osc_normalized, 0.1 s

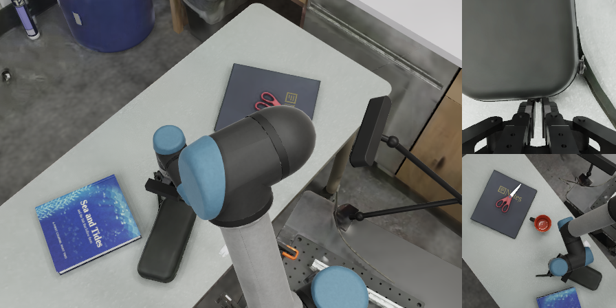R 499 -112 34, 1 0 -100, 98 18 1, 6. Camera 51 342 1304, 26 -43 -86, -85 -52 0

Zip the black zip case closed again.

[0.008, 0.002, 0.000, 0.000, 0.000, 0.000, 1.00]
